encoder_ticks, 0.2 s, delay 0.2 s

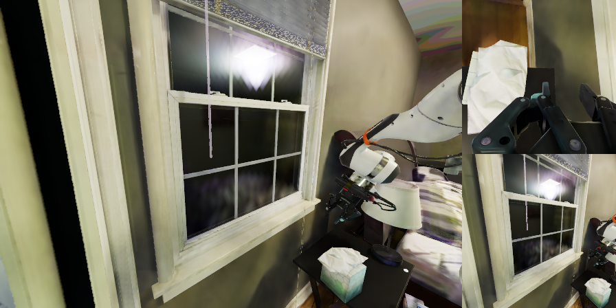R joints -38 -3 -13 -142 42 128 19, 365 -274 278, 38 37 -85, 92 -23 31, 44. Camera 217 514 706, 70 -69 -20, -70 -71 0
1620,2010,1905,430,2527,3507,2267,44

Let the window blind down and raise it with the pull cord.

1598,2069,1877,473,2710,3471,2331,44
